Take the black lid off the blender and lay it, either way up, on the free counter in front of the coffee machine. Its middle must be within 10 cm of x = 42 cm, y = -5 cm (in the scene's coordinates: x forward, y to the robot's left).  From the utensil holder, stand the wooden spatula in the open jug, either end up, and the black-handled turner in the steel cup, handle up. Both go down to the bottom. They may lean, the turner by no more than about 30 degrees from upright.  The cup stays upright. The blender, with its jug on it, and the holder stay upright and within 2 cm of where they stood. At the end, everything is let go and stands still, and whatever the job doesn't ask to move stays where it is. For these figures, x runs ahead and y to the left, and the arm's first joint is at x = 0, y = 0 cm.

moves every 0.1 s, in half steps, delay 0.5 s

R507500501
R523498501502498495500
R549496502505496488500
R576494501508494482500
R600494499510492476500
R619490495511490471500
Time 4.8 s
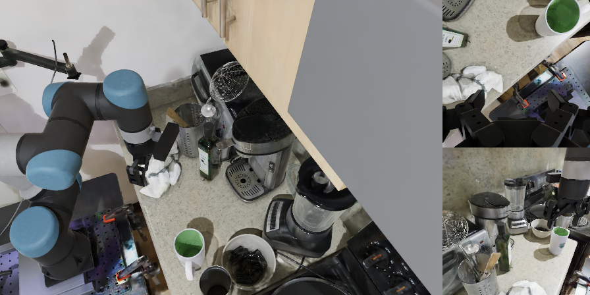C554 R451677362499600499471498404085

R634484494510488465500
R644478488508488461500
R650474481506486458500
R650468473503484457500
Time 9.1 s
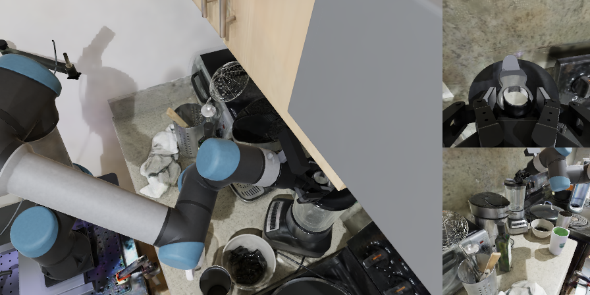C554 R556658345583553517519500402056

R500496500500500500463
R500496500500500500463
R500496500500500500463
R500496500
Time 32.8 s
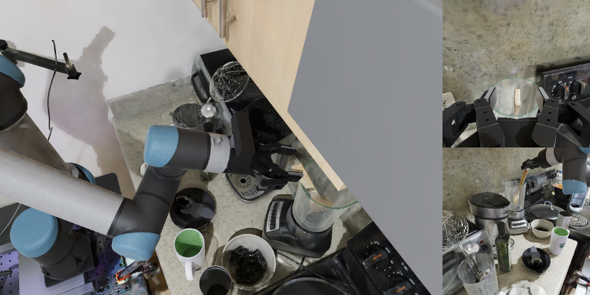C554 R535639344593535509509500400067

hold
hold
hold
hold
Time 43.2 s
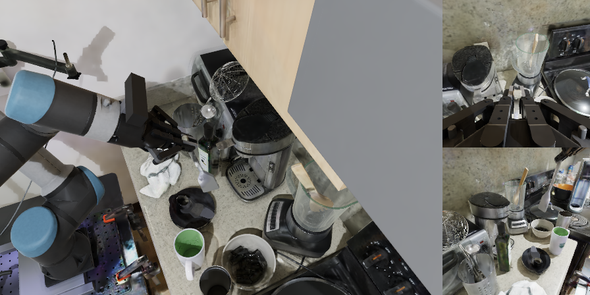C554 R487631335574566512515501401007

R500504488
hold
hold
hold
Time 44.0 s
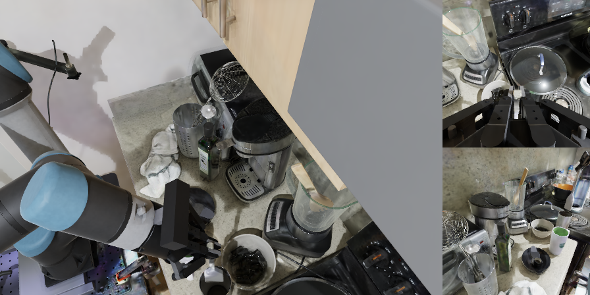C554 R494640298565576502503500400007

R509668492
R499674503
R491660512
R485628518
R486584517
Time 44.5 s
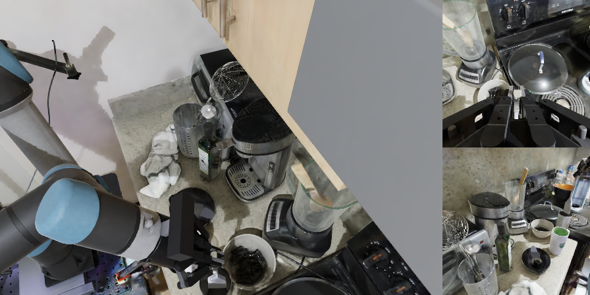C554 R496654296565576501503499400007

R491540509
R497514504
R499504503
R499504503
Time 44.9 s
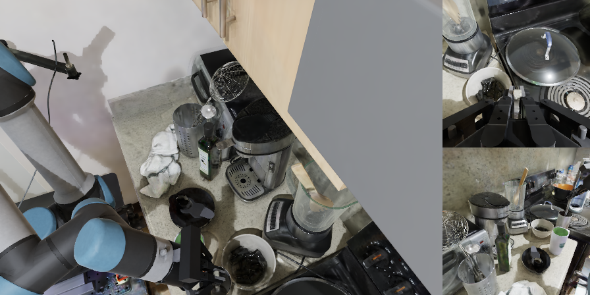C554 R495683297565576501503499400007

R499504503
R499504503
hold
hold
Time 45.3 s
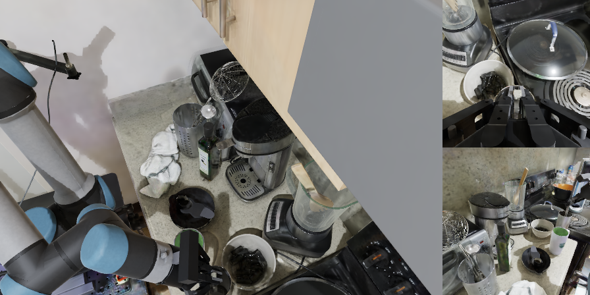C554 R495688298565576501503500400007

hold
R499512498
R501524497
R503530496
R503528496
R501516497500500500519
R500508500500500500519
R500500500500500500519
R500500500500500500508
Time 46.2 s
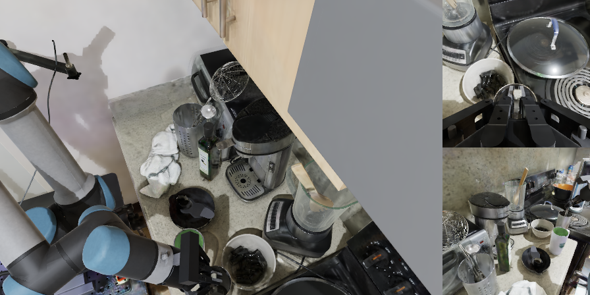C554 R495691298565576501503500400007

hold
hold
hold
hold
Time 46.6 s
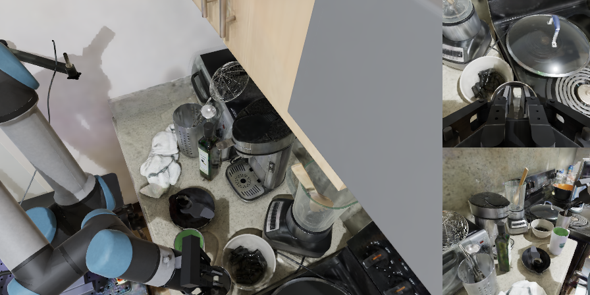C554 R495693297565576501503500400025

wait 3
R490484499500500500511
R481470499500500500511
R467444498500500500531
R460430497499500498521
R455422498499500498539
R458426498499500498526
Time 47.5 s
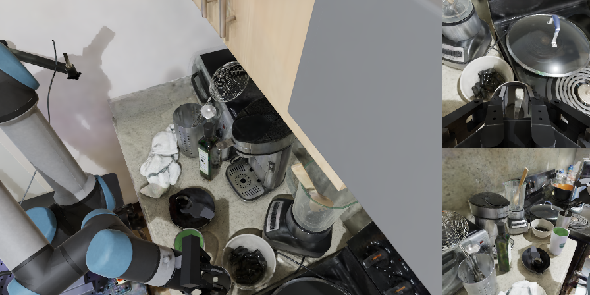C554 R494693298564576502503500400025

R467440498500500500528
R474454499499500498519
R488476500499500498510
R496488500
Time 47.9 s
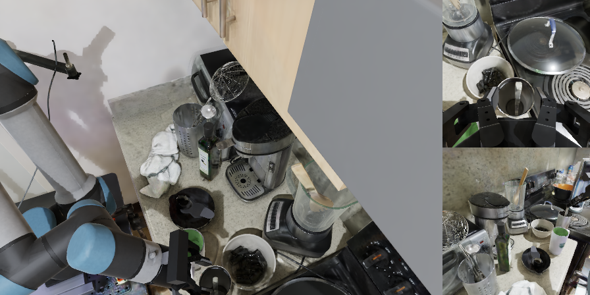C554 R487682297565576502503500400057

R502494499
R499494498
R499496498
R500496500
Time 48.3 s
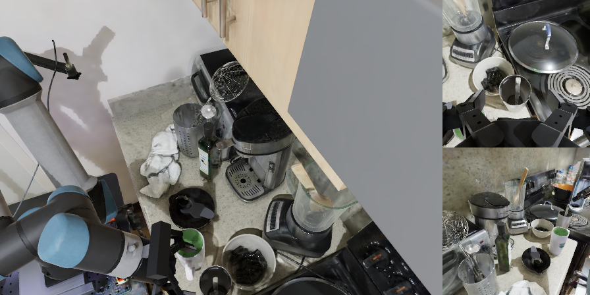C554 R482674297565576502503500400085

R502498499
hold
hold
hold
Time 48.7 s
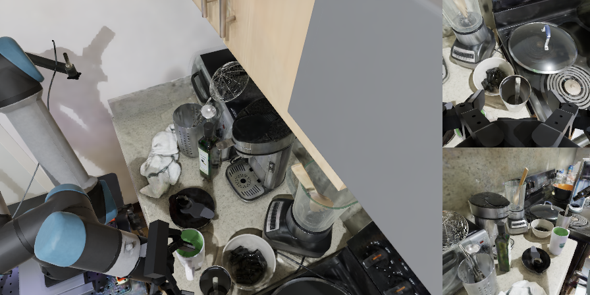C554 R482673297565576502503500400085

hold
hold
hold
hold
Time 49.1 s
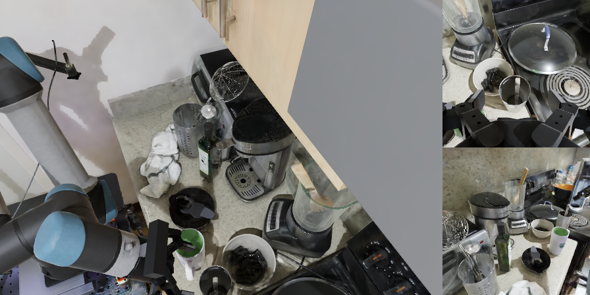C554 R482673297565576502503500400085

hold
hold
hold
hold
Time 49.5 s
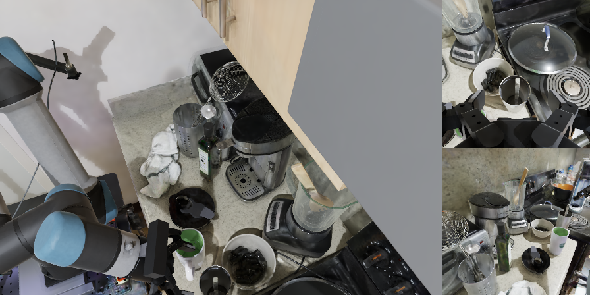C554 R482673297565576502503500400085

hold
hold
hold
hold
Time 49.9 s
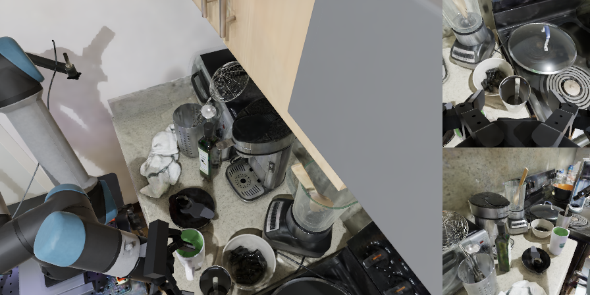C554 R482673297565576502503500400085

done
